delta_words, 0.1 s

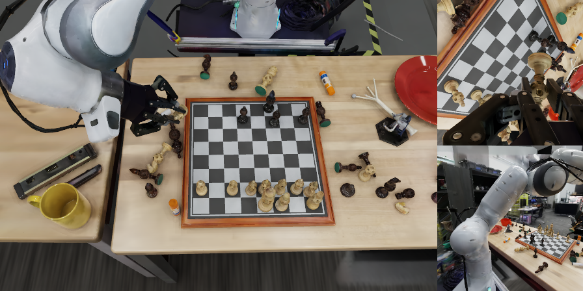R -88 644 398, 63 74 23, 50 -61 62, 21. Camera 844, 1 89 45, 100 -1 0

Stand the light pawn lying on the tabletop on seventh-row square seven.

R right 38 up 34 near 47 tipnear 17 ccw 11 tipright 5 close 21
